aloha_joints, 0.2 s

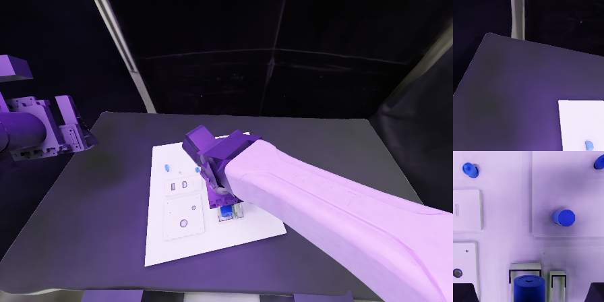R joints 42 105 80 -53 7 30, 255 -14 66, 23 5 -97, 20 -98 0, 29. L joints 12 73 72 -40 0 -1, 338 319 218, 73 15 -66, 21 -98 1, 73. Camera 121 -17 510, 57 0 -82, 1 -100 0
[0.206, 1.280, 1.254, -0.698, 0.007, -0.016, 0.99, 0.739, 1.825, 1.394, -0.932, 0.121, 0.524, 0.39]

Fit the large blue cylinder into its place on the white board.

[0.206, 1.280, 1.254, -0.698, 0.007, -0.016, 0.99, 0.745, 1.829, 1.400, -0.937, 0.124, 0.530, 0.00]
